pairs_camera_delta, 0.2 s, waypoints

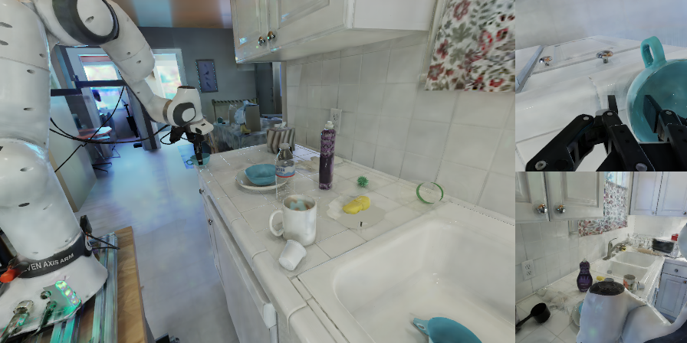R -277 -53 1048, 1 81 59, -25 -57 78, 33. Camera 377, -7 -92 -38

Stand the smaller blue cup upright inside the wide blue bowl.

rotation rx=-0.1 ry=+0.0 rz=+0.0 grip=-33
